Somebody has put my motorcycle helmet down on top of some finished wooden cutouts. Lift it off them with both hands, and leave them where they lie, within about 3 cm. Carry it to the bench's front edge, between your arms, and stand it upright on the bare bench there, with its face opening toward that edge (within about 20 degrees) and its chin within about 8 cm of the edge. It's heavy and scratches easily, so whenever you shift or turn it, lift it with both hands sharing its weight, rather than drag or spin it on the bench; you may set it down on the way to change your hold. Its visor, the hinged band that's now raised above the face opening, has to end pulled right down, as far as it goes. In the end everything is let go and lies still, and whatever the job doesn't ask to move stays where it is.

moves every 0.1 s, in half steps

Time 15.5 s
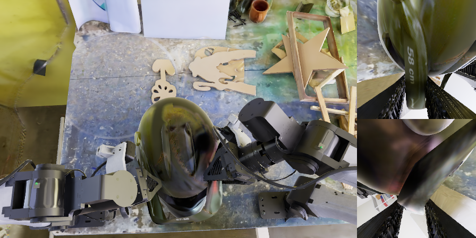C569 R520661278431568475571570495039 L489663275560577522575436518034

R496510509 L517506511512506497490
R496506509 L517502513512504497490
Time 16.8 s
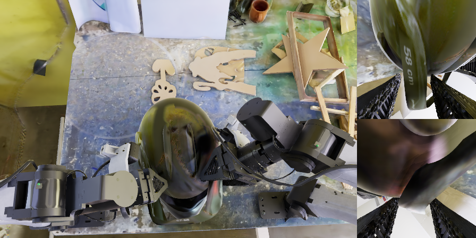C569 R519662278431567472571570493060 L490664275562576521576435511059

R498498511506502501500 L509496514505494497500
R498498511506502501500 L503498514502490500500
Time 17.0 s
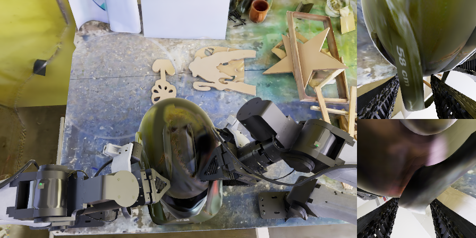C569 R519662278431567472571570492060 L492663275563575521575434509059

R498498511506502501500 L499500513500488500500
R511486514506502501500 L485488507500488500500
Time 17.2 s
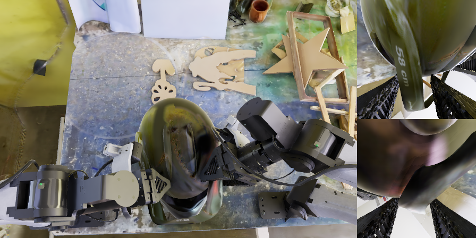C569 R519661278431567472571570492060 L492663275563575521575434509059

R523474519506502501500 L474474504500488500500
R535462521506502501500 L463460498500490502500
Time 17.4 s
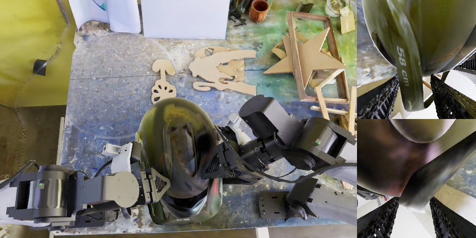C569 R520661279430566472570571491060 L492663275563575522575434510059

R545454518508500498500 L452452495501492504500
R541462491505496497500 L471440490498494502500
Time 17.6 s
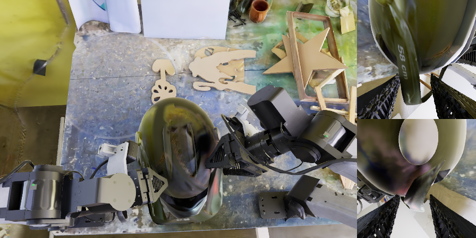C569 R523659285429568480570570489060 L490659275562575523575434511059

R533474458499490494500 L486442491499492504500
R526480441495486497500 L499452494497492505500
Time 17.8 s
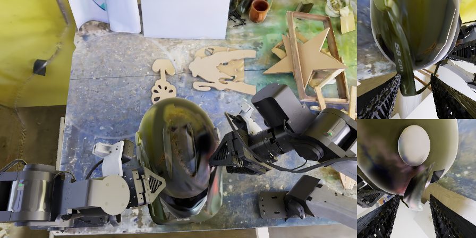C569 R525658284431569480572569489060 L490654274564573524573432511059

R519480438494488499500 L505464497497492507500
R513484442492490500500 L502482500498494511500
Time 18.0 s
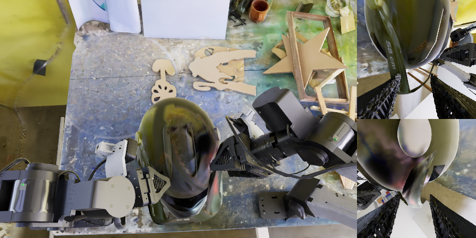C569 R525658282431569480572569491060 L493652274563574525574433512059

R512490444489492498500 L502482498498494509500
R511494450489492496500 L499482496497496507500
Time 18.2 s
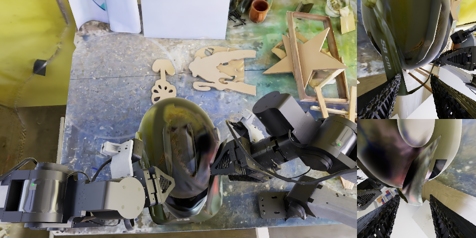C569 R525657280431570479572569491060 L495651274561575525575435512059

R512498454489494496500 L497480497497496505500
R511500457491494498500 L495480497499496504500
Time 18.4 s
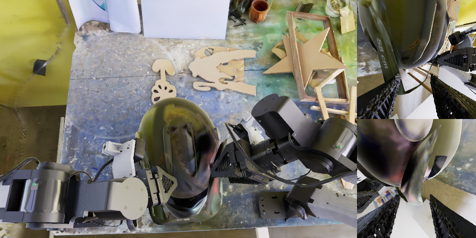C569 R525658279432570478573567490060 L496650273561575525575435512059

R511498457491494498500 L497482497499496504500
R509496459492494500500 L497484497497496505500
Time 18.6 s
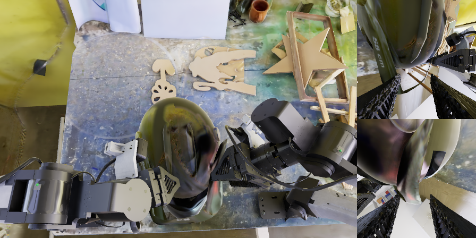C569 R525658277433571478574566489060 L497649273561575525575435512059

R507494466494494501500 L494486499497496505500
R507494470494492501500 L488488501497496505500
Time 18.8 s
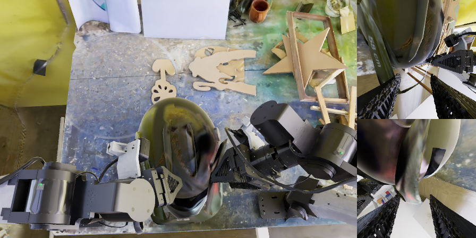C569 R525658277433571478574566488060 L498649273561575525575435513059

R508492472495492503500 L484490500
R508492474495490503500 L482492500
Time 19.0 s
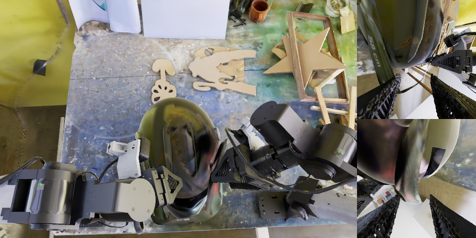C569 R525659276433571478574566488060 L498649273561575525575435513059

R508492474495490503500 L484492500
R508490474497490503500 L484494500
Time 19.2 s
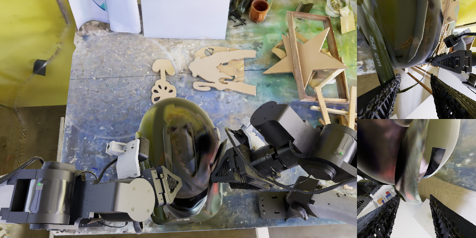C569 R525658276433571478574566488060 L498648273560576525575435513059

R508492474495492503500 L485496499
R507494476494492501500 L487500499
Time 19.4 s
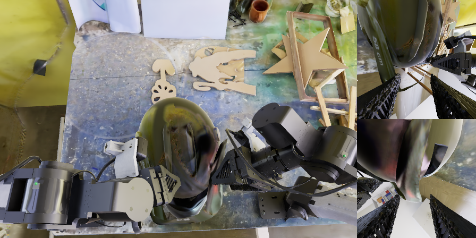C569 R526658275432570477573567490060 L497648273559576525576436514059

R506498482494494499500 L492502500
R505502487493496497500 L496500499
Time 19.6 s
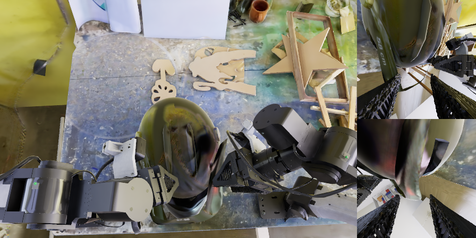C569 R526657274433570475573567489060 L496648273558577525576437515059

R503500493
R501500496
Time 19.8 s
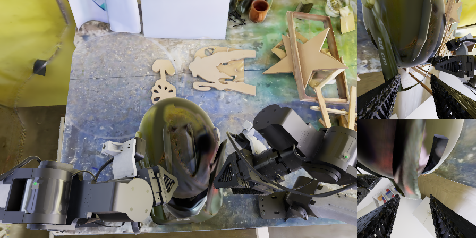C569 R526657273433570474574567489060 L496648273558577525577437515059

hold
hold
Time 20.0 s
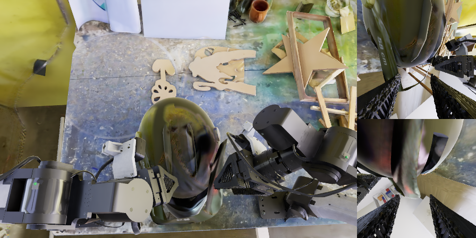C569 R527658273433570474574566489060 L496648273558577525577437515059

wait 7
R499516486503494503500 L503514477502496498500
R499532469505486505500 L505532452503490495500
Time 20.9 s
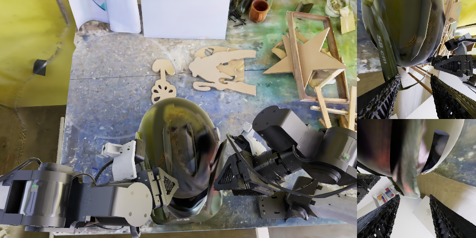C569 R527658271434570472574566491060 L496648270559577525576437513059

R499534476503488503500 L505534460502488498500
R497544488515496505500 L504548483506484499500
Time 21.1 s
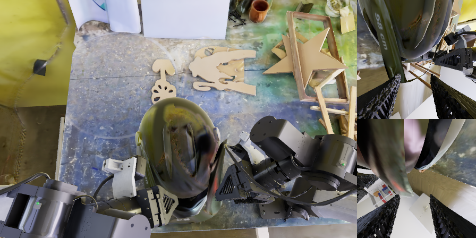C569 R528662268436570468575566495060 L496650265560576525576436513059

R492550502528504508500 L508554500512482499500
R493564506541506509500 L509574496519488502500
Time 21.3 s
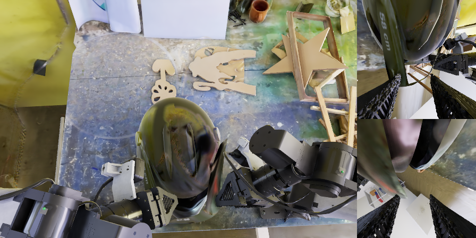C569 R528665264436570469573568502060 L495654265559575529576436513059

R488566521552512511500 L511576493523492503500
R484570538556518510500 L512576499527492500500
